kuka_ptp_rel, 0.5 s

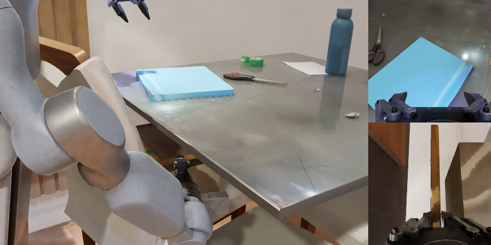R joints -29 82 -47 32 97 -31 -59, 396 166 -147, 7 100 -1, 0 -1 -100, 15. L joints 45 43 29 -107 -82 -17 48, 315 445 187, 45 -48 -75, -73 -68 0, 92. Camera 263 -749 319, 15 92 -36, 99 -16 0

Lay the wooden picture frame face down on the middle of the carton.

R: PTP_REL {A1 1.80, A2 0.66, A3 -6.18, A4 -0.92, A5 5.22, A6 1.38, A7 -0.57}
R: GRIP(0.0)
L: GRIP(92.9)
